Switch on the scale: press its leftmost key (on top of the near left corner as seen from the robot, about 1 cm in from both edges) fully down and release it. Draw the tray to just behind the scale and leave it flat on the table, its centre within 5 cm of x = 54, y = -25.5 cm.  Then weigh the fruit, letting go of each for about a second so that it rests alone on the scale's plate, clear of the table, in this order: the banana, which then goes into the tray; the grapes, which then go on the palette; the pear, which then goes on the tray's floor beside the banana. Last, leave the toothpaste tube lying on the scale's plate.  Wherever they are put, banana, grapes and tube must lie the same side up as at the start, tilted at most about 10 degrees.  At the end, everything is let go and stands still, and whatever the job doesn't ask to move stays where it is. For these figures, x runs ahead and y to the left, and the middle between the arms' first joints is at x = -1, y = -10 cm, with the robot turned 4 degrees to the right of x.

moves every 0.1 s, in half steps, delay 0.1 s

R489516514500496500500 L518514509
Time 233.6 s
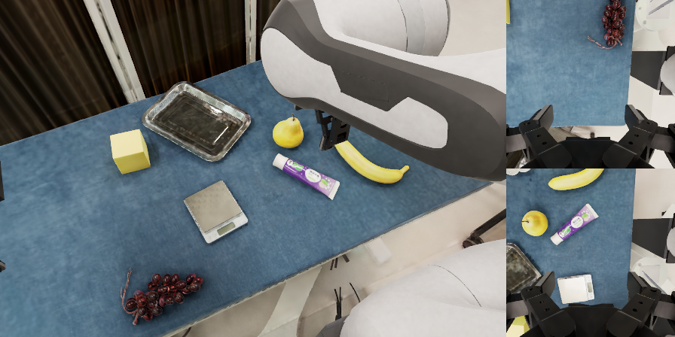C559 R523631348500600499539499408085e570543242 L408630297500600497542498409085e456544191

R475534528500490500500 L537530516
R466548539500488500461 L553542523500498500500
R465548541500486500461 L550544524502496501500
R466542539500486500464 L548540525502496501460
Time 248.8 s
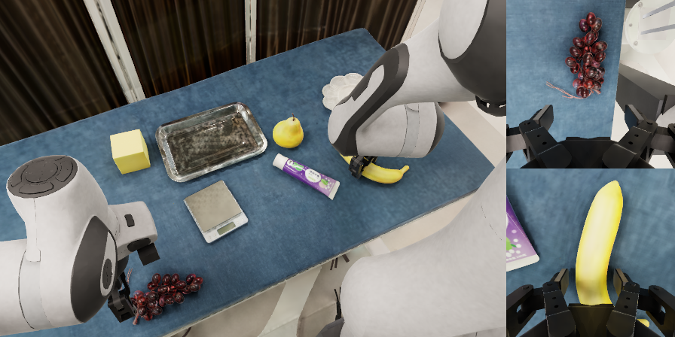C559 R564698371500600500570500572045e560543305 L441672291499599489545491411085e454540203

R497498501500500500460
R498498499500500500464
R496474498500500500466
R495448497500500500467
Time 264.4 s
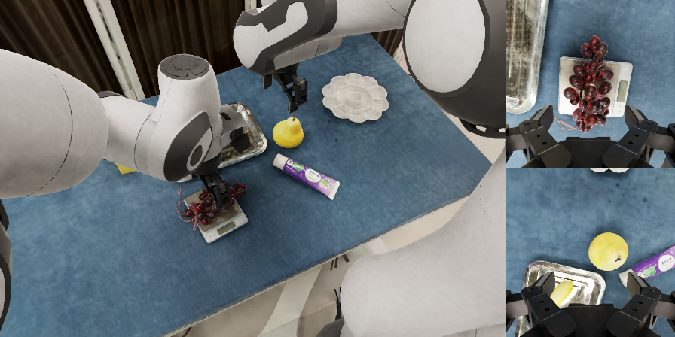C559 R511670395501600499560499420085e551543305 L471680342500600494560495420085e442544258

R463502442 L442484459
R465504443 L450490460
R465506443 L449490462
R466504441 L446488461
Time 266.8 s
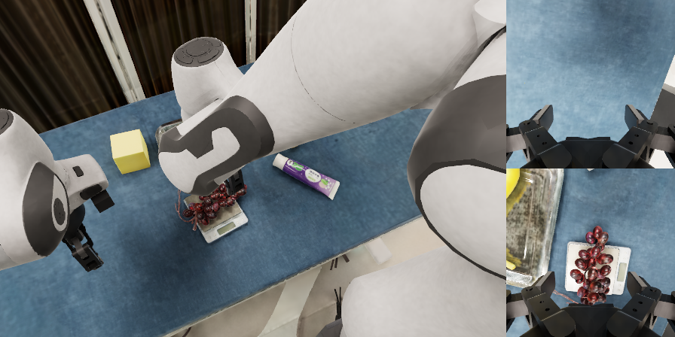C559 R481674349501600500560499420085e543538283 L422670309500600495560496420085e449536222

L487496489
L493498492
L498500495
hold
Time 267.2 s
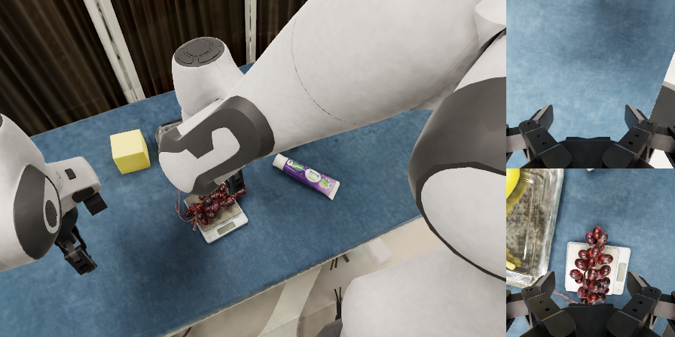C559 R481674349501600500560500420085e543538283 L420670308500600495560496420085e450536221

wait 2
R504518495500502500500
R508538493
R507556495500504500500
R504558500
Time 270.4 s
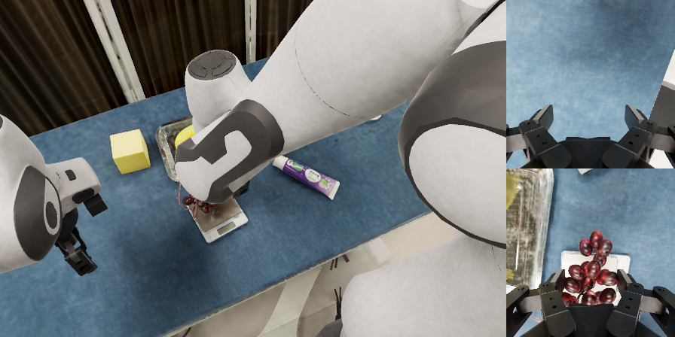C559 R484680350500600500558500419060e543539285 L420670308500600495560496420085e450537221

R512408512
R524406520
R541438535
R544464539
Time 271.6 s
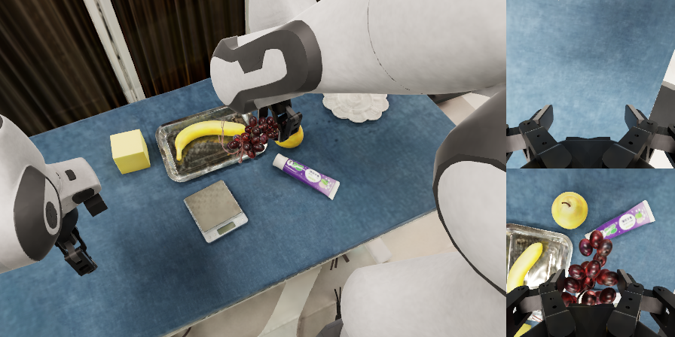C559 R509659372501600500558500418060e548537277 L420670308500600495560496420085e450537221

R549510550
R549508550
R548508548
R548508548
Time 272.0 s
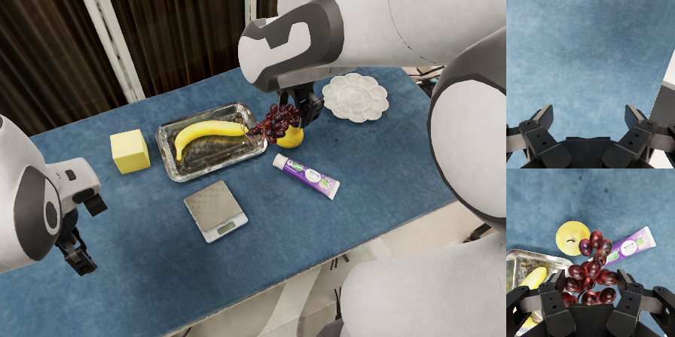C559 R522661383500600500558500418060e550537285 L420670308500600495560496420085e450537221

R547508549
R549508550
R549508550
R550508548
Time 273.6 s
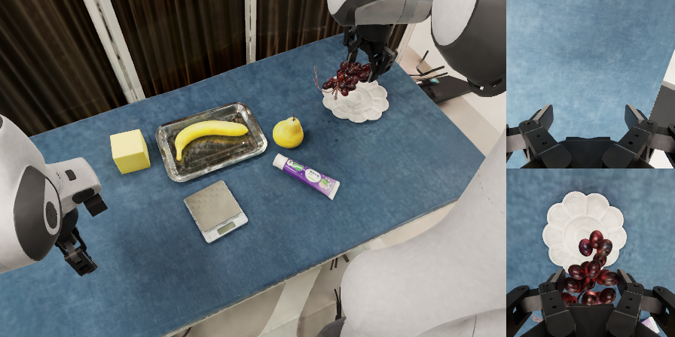C559 R564667421500600500558500418060e563549316 L420670308500600495560496420085e450537221

R539544539
R534554536
R525562527
R519560520
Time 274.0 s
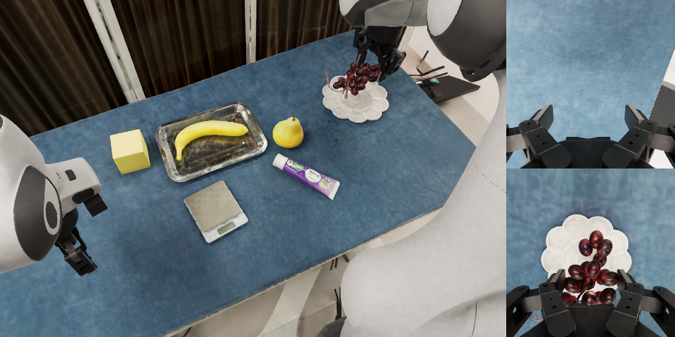C559 R572678428500600500558500418060e566555324 L420670308500600495560496420085e450537221

R510538511
R503530508
R502528505
R503538504
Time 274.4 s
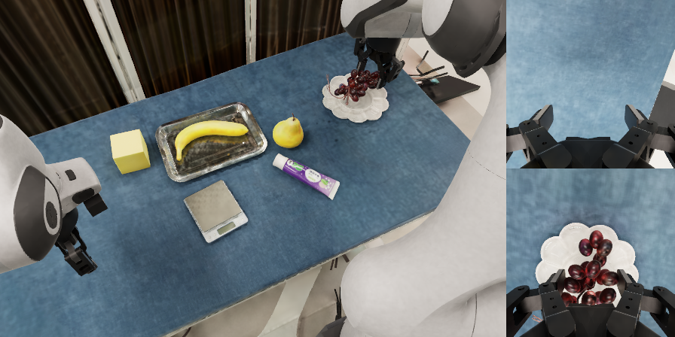C559 R573684429500600500558500419060e568559328 L420670308500600495560496420085e450537221

R504534506
R502518505
R500512504
R499516502
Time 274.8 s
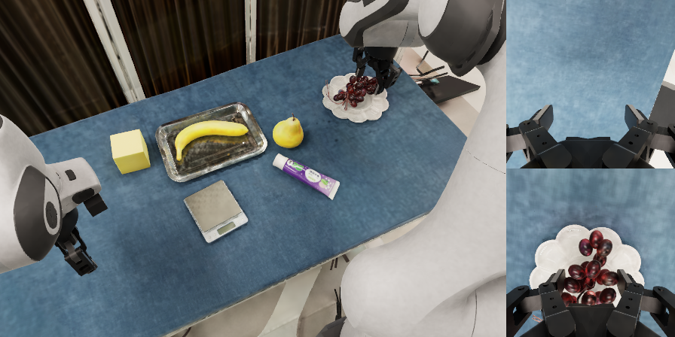C559 R573689430500600500558500419060e568562331 L420670308500600495560496420085e450537221

R499522502
R501520503
R501516503
R501510503500500500525
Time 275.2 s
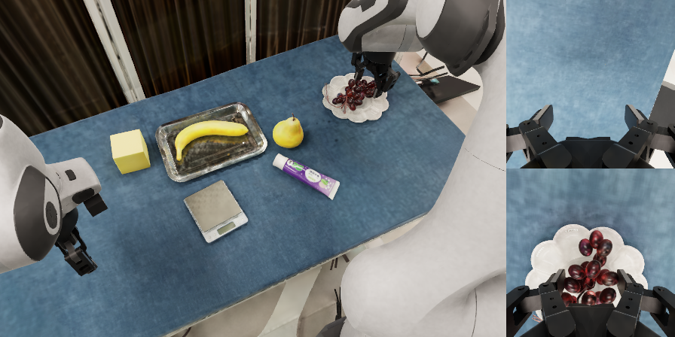C559 R573693430500600500558500419060e568563332 L420670308500600495560496420085e450537221

R499508502500500500525
R499504502500500500525
R499504502500500500519
R499504502500500500510
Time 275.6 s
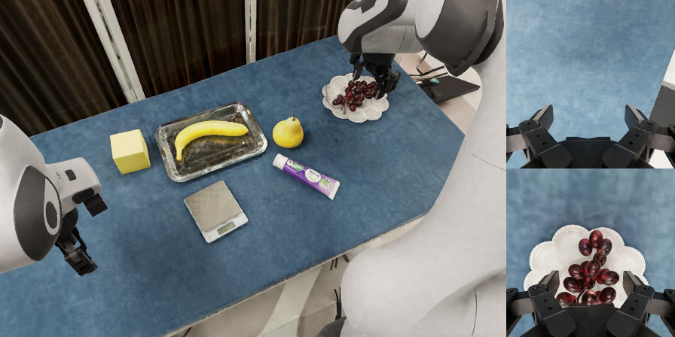C559 R573693430500600500558500419079e568564332 L420670308500600495560496420085e450537221

R499504502
hold
hold
hold
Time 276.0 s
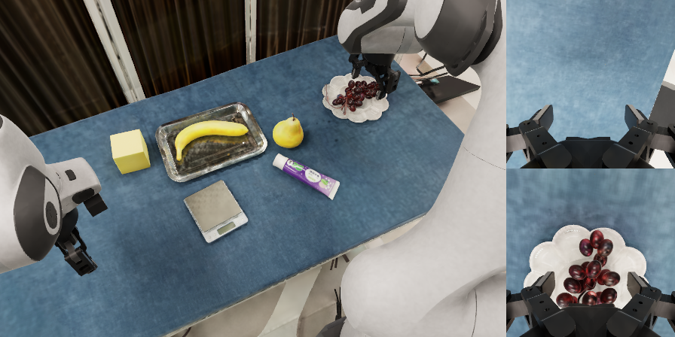C559 R573694430500600500558500419085e568563332 L420670308500600495560496420085e450537221

hold
R496474498
R495446497
R475432479
R457440464
R445468458498502499500
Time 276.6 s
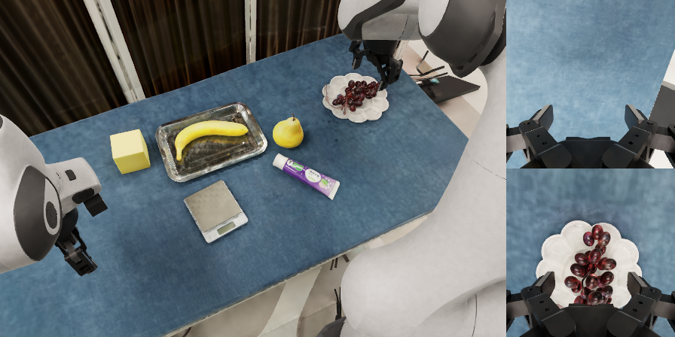C559 R569682427500600500558500419085e566558327 L420670308500600495560496420085e450537221

R448480461500504500500
R449488462
R448488460500502500500
R447486459
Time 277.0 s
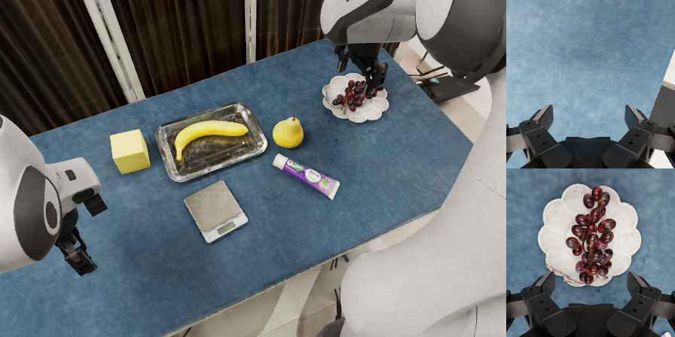C559 R558679419500600500557500418085e562552321 L420670308500600495560496420085e450537221

R448486461500504500500
R450488460
R450488460
R448486461500502500500
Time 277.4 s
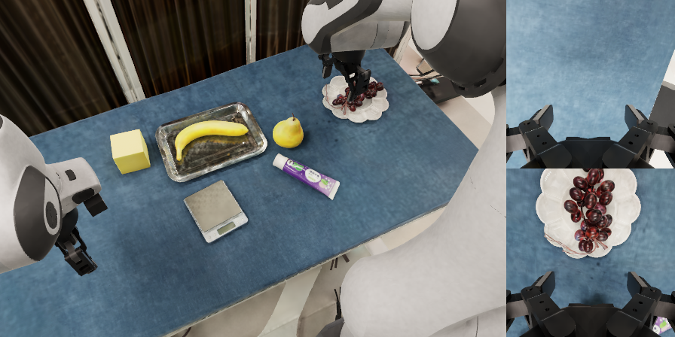C559 R547676412500600499555500417085e558548315 L420670308500600495560496420085e450537221

R448486461
R449488462500502500500
R448488460500504500500
R448486460
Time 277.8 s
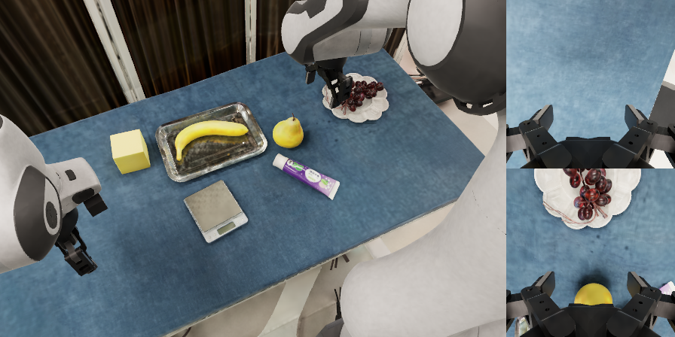C559 R535674405500600499554499416085e555545309 L420670308500600495560496420085e450537221

R451486463
R471492477
R478494481500502500500
R478494481
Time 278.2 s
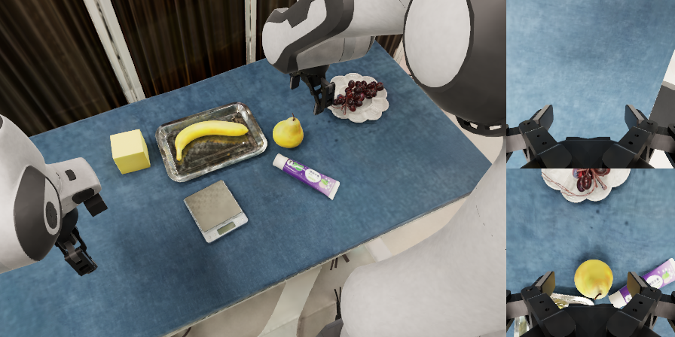C559 R528672400500600499553500415085e552543305 L420670308500600495560496420085e450537221

R471492477
R475494479
R492498489
R495498491
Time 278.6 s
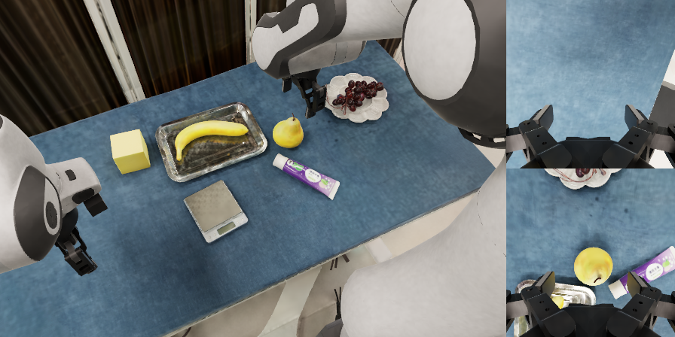C559 R523671396500600499553500415085e551542303 L420670308500600495560496420085e450537221

R491496491500502500500
R486496487
R488496488
R490496489
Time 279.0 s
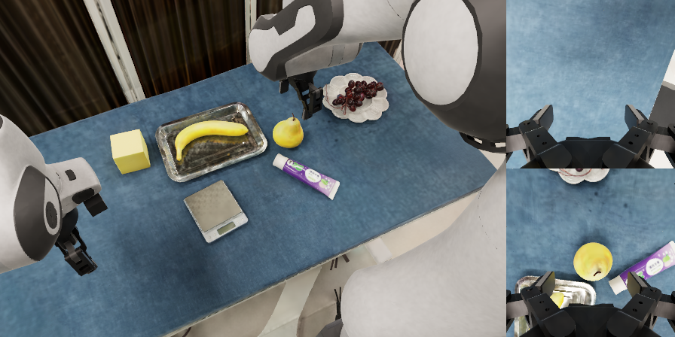C559 R521670395500600499552500415085e551542302 L420670308500600495560496420085e450537221

R490496489
R494498490
R498498495
hold
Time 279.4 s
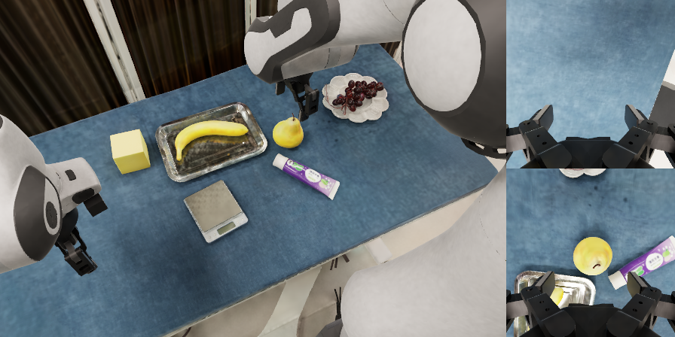C559 R519670394500600500552500415085e551542301 L420670308500600495560496420085e450537221

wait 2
R502522496
R504546495
R503568499
R503570504
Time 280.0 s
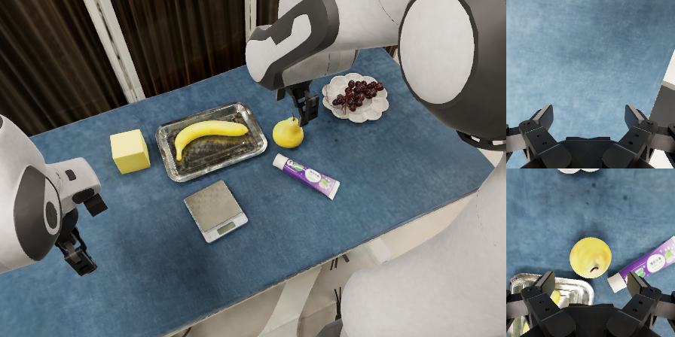C559 R520678393499600499552499415085e550543305 L420670308500600495560496420085e450537221

R500562504
R499560502
R499550502
R499538502
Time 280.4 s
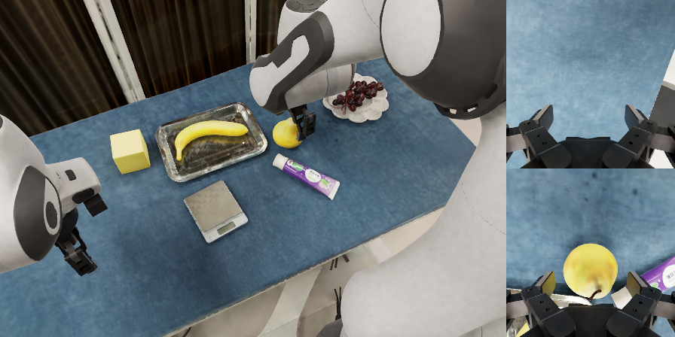C559 R520689393499600499552499414085e550547313 L420670308500600495560496420085e450537221

R501516503503500499460
R501506503501500498460
R500502500501500498460
R500502500500500500460
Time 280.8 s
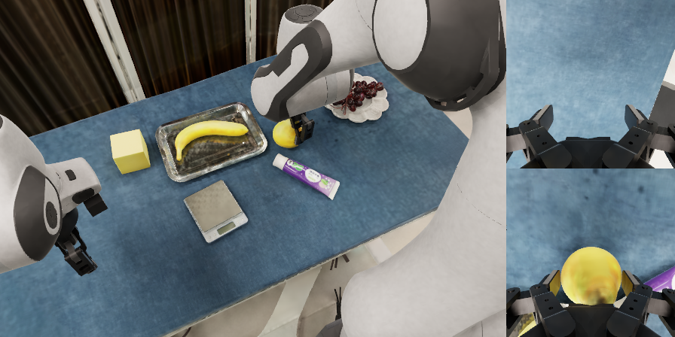C559 R520692393500600500552500414069e550549316 L420670308500600495560496420085e450537221

R500504500500500500460
R500504500500500500460
R499478497500500500460
R497452496
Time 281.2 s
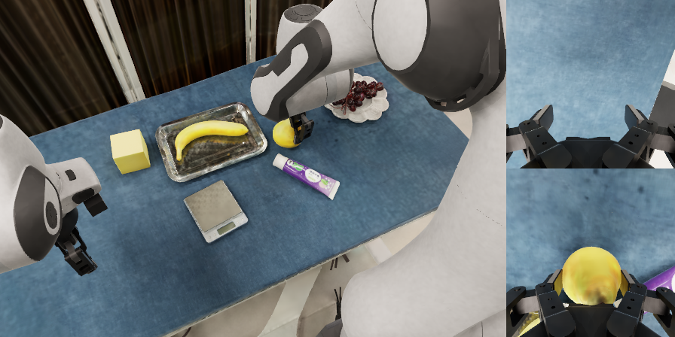C559 R520692393500600500552500414065e550548313 L420670308500600495560496420085e450537221

R492430489
R488430483
R492466485
R498492495
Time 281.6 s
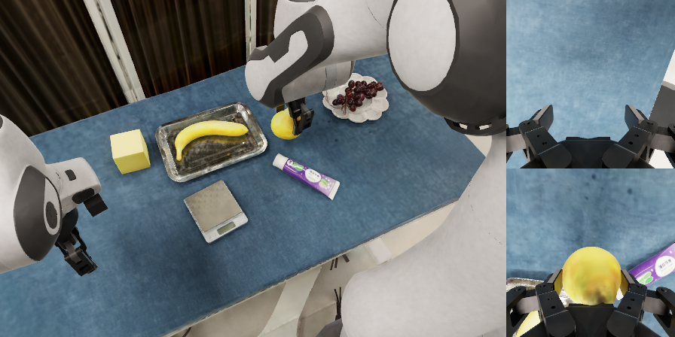C559 R518680391500600500552500414065e550544307 L420670308500600495560496420085e450537221

hold
hold
R499494502
R500494500
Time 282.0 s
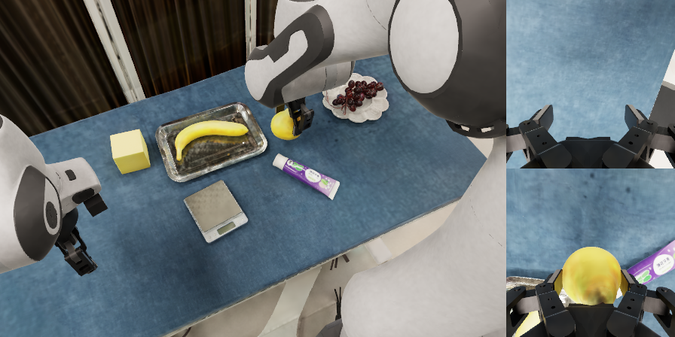C559 R518681391500600500552500414065e550544306 L420670308500600495560496420085e450537221

hold
hold
hold
hold
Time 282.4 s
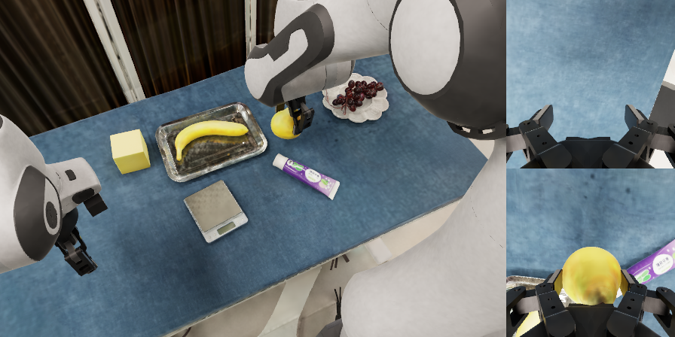C559 R518680391500600500552500414065e550543305 L420670308500600495560496420085e450537221

R493478492
R484458483
R466462464
R457486451
R453510446
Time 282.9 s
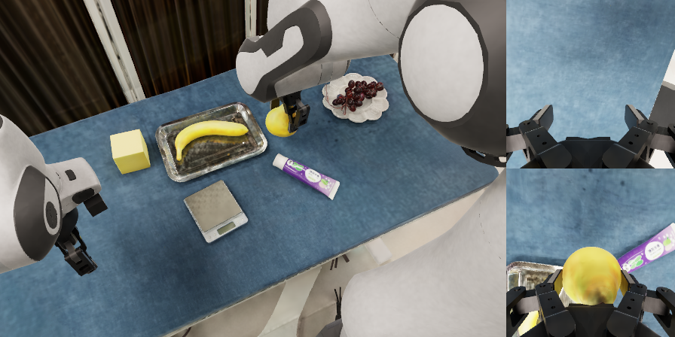C559 R512674385500600499552499415065e549541298 L420670308500600495560496420085e450537221

R454508453
R455502454
R453502451
R454504449
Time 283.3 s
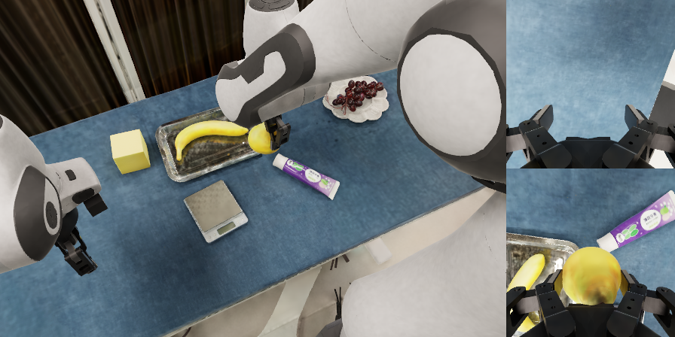C559 R504675376500600499552499415065e547540295 L420670308500600495560496420085e450537221

R455504451
R455504451
R455504451
R453504451
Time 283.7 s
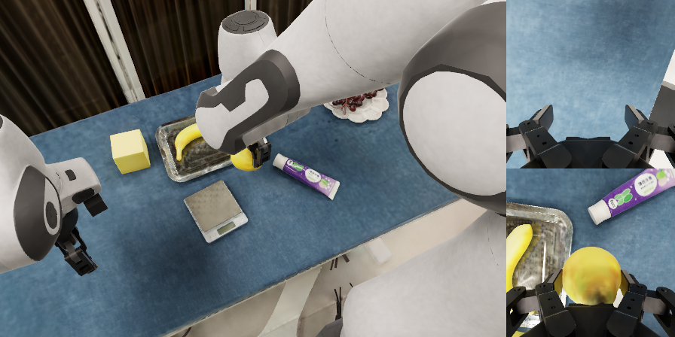C559 R494676365500600499552499415065e545539291 L420670308500600495560496420085e450537221

R453504451
R454504453
R455504451
R455506451
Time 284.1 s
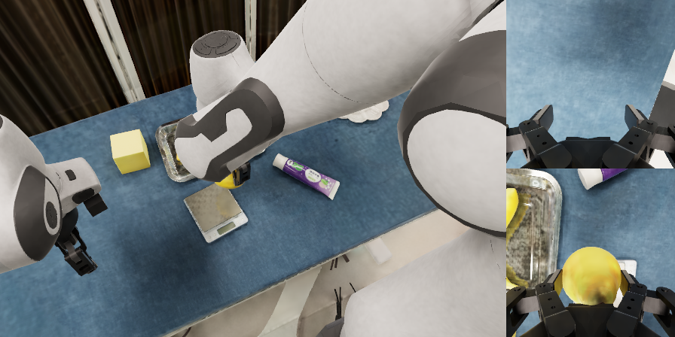C559 R484677355500600499552499415065e543539288 L420670308500600495560496420085e450537221

R459510456
R473508474
R484520488
R489528495
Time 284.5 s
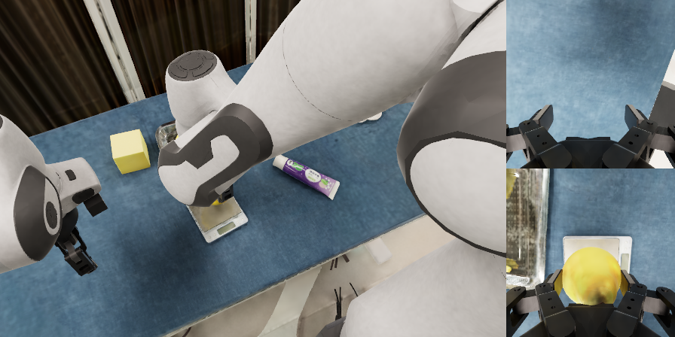C559 R477679347500600499552500414065e541539288 L420670308500600495560496420085e450537221

R486532491
R488524492
R493512497
R496512500
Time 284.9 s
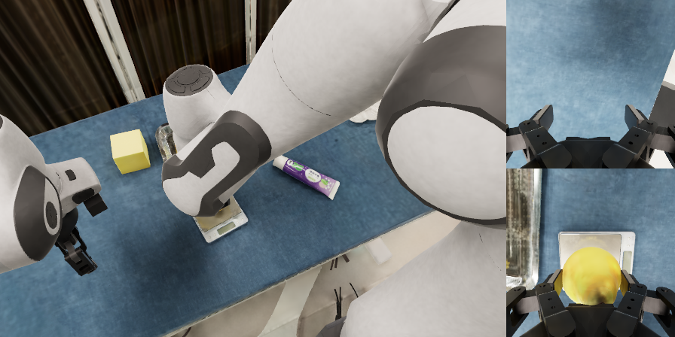C559 R476684345500600499552500414065e540540292 L420670308500600495560496420085e450537221

R497514501
R497518501
R497518501
R497514501
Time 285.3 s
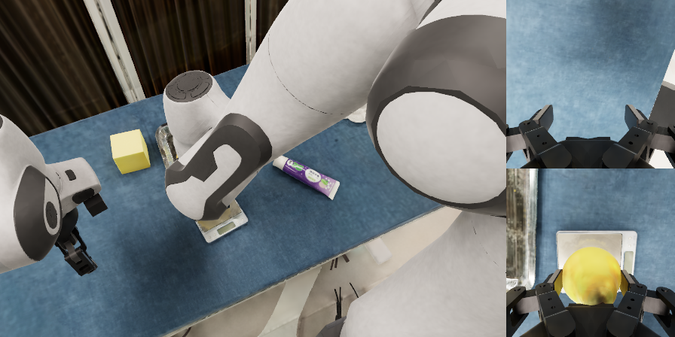C559 R475686345500600499552499414065e539541294 L420670308500600495560496420085e450537221

R496508503500500500520
R496504503500500500520
R499504502500500500520
R500504500501500498514
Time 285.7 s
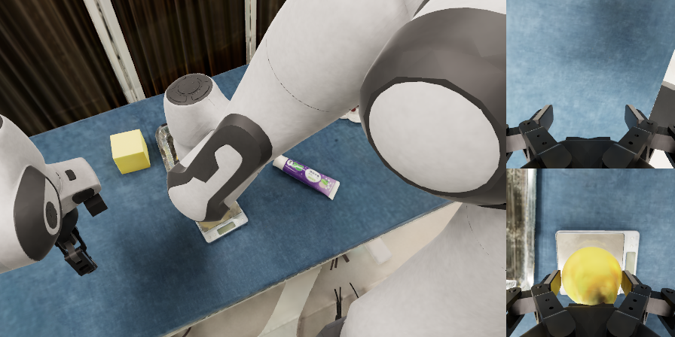C559 R475688345500600499552499414080e538542296 L420670308500600495560496420085e450537221

R499502502501500498505
hold
hold
hold
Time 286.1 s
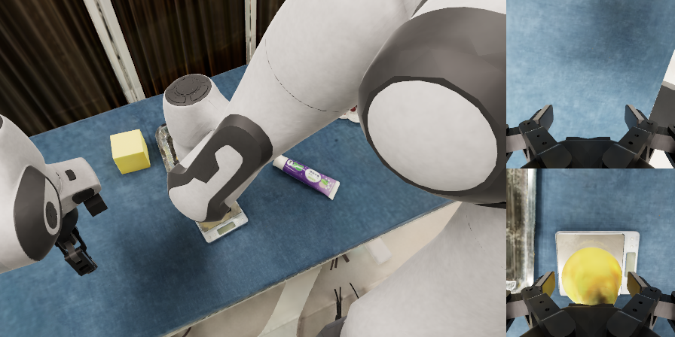C559 R475688345500600499551499414085e538542296 L420670308500600495560496420085e450537221

hold
hold
hold
hold
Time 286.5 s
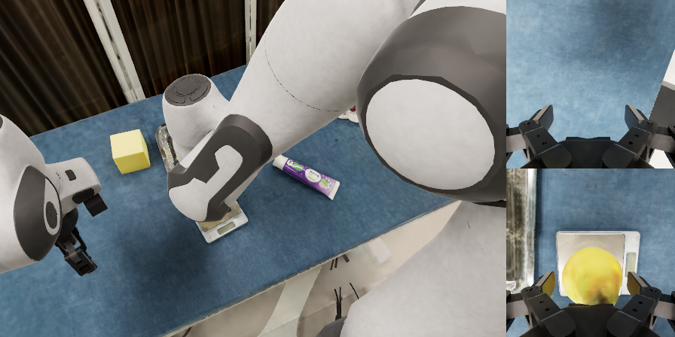C559 R475688345501600500552499414085e538542297 L420670308500600495560496420085e450537221

hold
R500500500500500500460
R500500500500500500460
R500500500500500500460
R500500500500500500460
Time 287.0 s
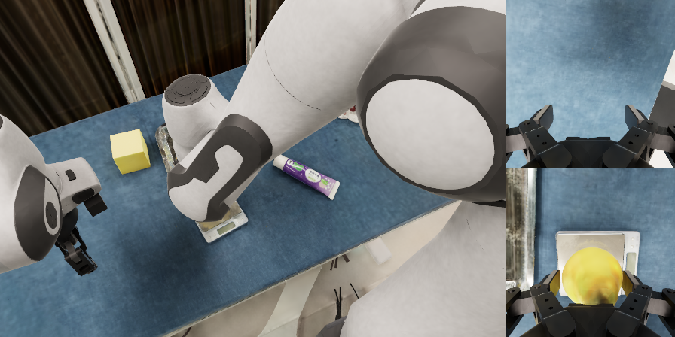C559 R475688345501600500552499414069e538542297 L420670308500600495560496420085e450537221

R501502498499500502460
R501502498499500502460
R500478504499500502460
R499452511
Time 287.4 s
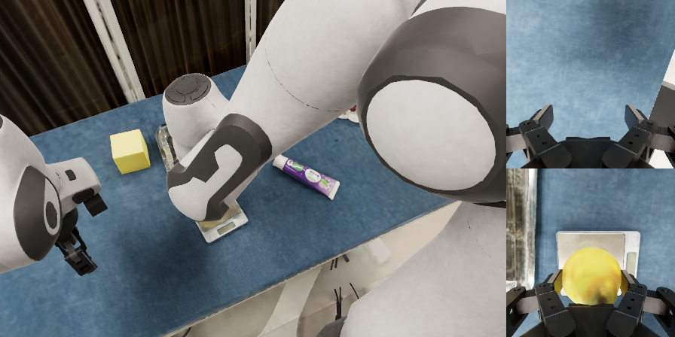C559 R475688345500600499552499414065e538542296 L420670308500600495560496420085e450537221

R498446537
R495462553
R495494566
R496504569
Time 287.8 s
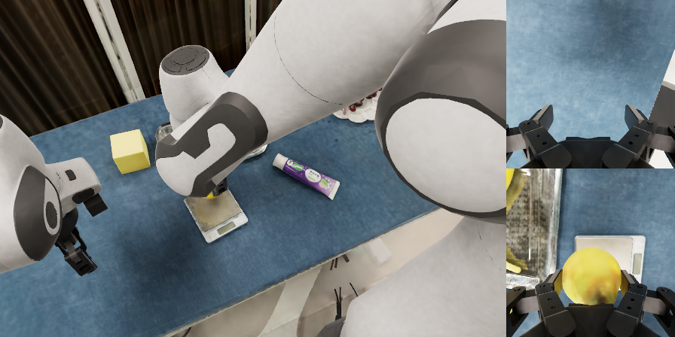C559 R475680353500600500551500414065e540541294 L420670308500600495560496420085e450537221

R493502565
R492498563
R493500565
R495500566
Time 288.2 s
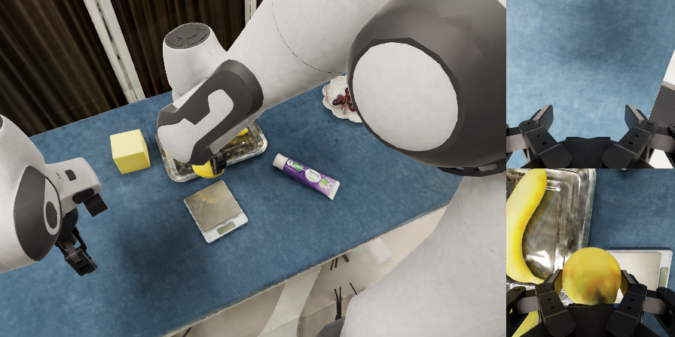C559 R474681367500600499551500414065e539544303 L420670308500600495560496420085e450537221

R493504565
R495506557
R495506538
R497514521
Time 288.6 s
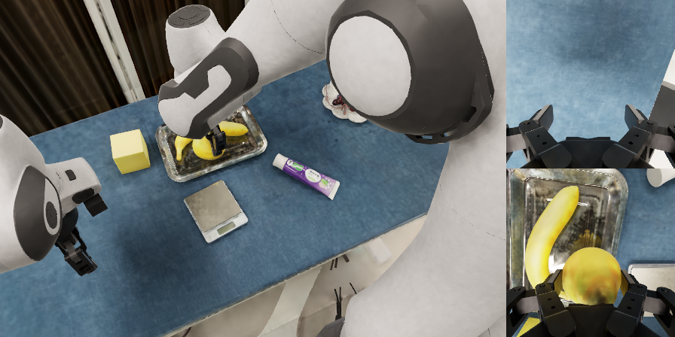C559 R473683379500600499551499414065e537549312 L420670308500600495560496420085e450537221

R497520512
R496524513
R496518513
R497506510
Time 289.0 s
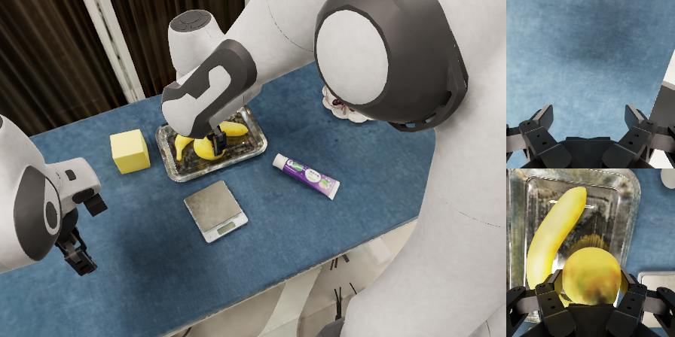C559 R472688382500600499552499414065e536552316 L420670308500600495560496420085e450537221

R497504505
R498508504
R496512503
R496512503
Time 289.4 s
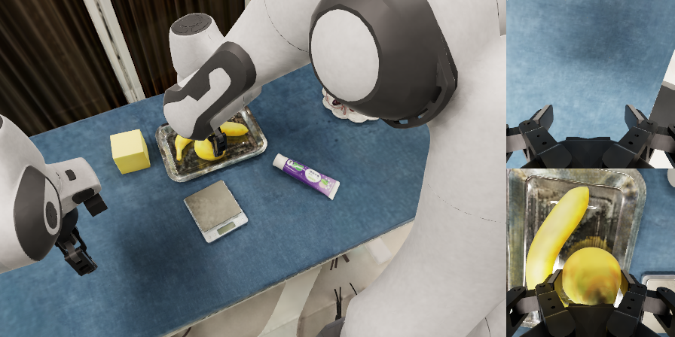C559 R472690382500600499552499414065e535553318 L420670308500600495560496420085e450537221

R496506503
R498502504503500499520
R499502502502500501520
R499502502502500501520
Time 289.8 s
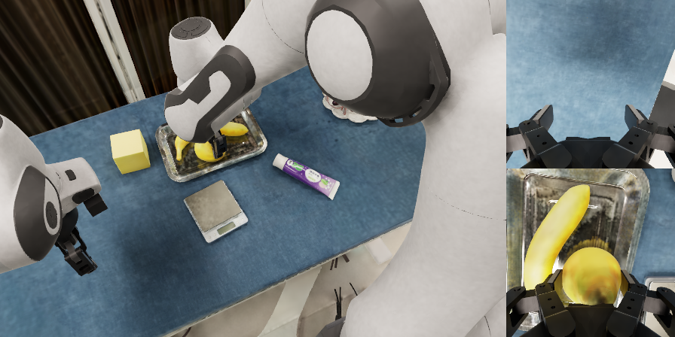C559 R472692382500600499552499414068e535554318 L420670308500600495560496420085e450537221

R499500502500500500514
R499494502500500500505
R497494501
hold
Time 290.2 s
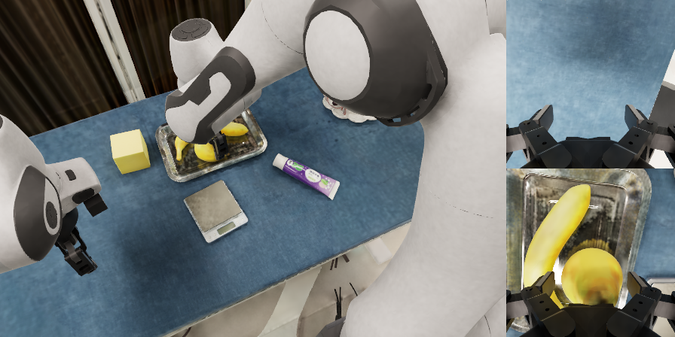C559 R472692383500600500552500414085e535554318 L420670308500600495560496420085e450537221

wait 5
R500472500
R500444500
R508414497500506500500
R516408494500514500500
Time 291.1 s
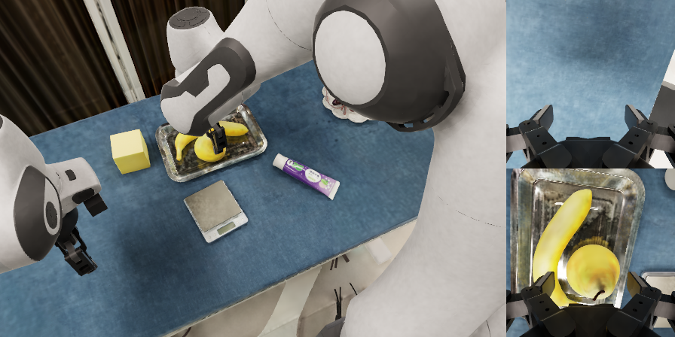C559 R472681383500600500550500413085e537550313 L420670308500600495560496420085e450537221

R537440489500526500483
R552470485500532500483
R562502481500534500486
R561506485500534500495
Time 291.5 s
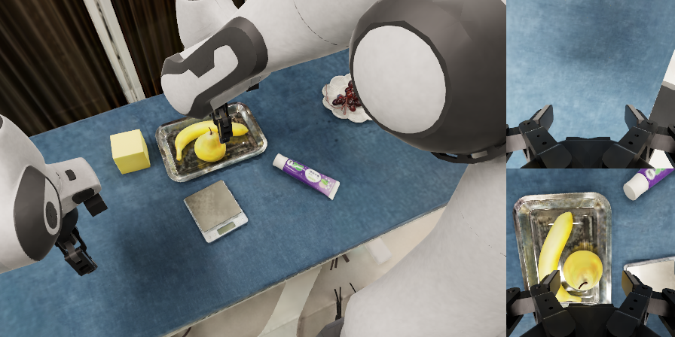C559 R482673380500600499530499404068e541544303 L420670308500600495560496420085e450537221

R559508484500534500500
R557512483502534501500
R559516484502534501500
R559516484502534501500
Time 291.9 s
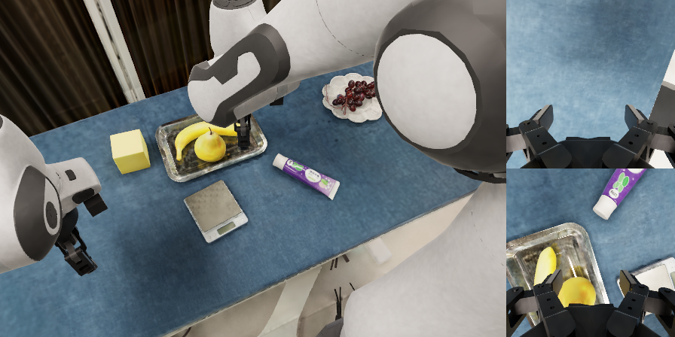C559 R495675376500600499504499400068e545541298 L420670308500600495560496420085e450537221

R558514486500534500500
R559514484501534498500
R559516484503534499500
R555514487502532501500
